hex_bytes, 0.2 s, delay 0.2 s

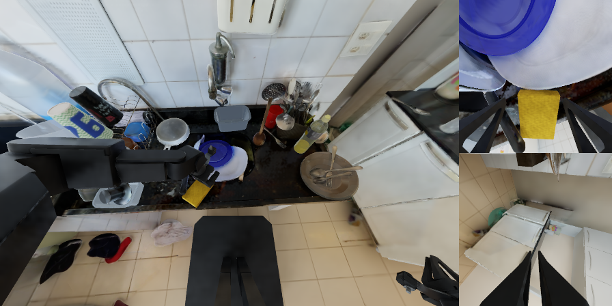R 578 469 -83, 45 35 82, 0 -92 40, 11. L -112 528 185, 5 100 -6, 86 -7 -50, 95. Base. Camera 570, 0 86 50, 100 0 0

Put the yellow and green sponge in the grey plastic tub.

800800800800800800E248057FA8368027F77FD0A0800800800
